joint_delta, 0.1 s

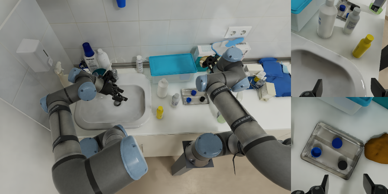R joints -83 -67 -129 -63 88 -22, 375 -398 204, 18 -1 -98, 47 -88 9, 57. L joints -62 -60 -134 -96 51 98, 311 127 211, 6 -68 -73, -90 -35 26, 77. Camera -195 12 1015, 52 -1 -85, -4 -100 -1

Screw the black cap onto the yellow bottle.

R494481491514503475501 L482476479516479541501
